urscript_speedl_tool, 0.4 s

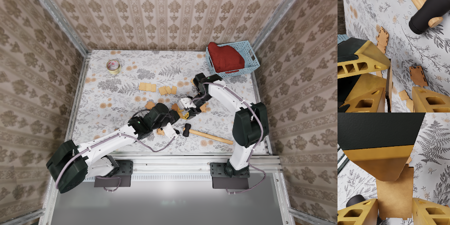R 76 727 245, -66 63 -41, -47 8 88, 32. L 39 715 221, 65 67 35, -58 74 -33, 27. Camera 850, 1 94 33, 100 -1 0

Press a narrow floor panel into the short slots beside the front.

speedl(in_tool([-0.001, 0.000, 0.000, 0.00, -0.01, 0.00]), a=5) # right
rq_move(198) # right
speedl(in_tool([0.000, 0.002, 0.000, 0.01, 0.01, 0.00]), a=5) # left
rq_move(179) # left
